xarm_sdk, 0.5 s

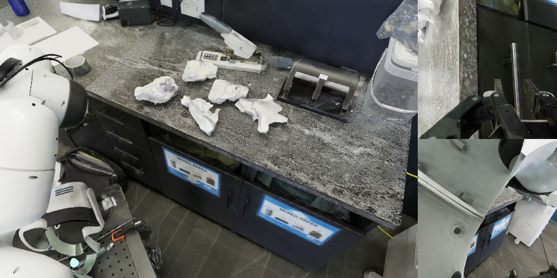R 183 605 -31, 88 7 -47, -44 -27 -86, 30. Camera 281 -221 758, 27 53 -81, 89 -46 0
arm.set_servo_cartesian([182.8, 604.8, -31.4, -118.7, -11.8, -78.7])
arm.set_gripper_position(287)

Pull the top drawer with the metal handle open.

arm.set_servo_cartesian([171.5, 622.7, -50.8, -119.6, -11.8, -76.0])
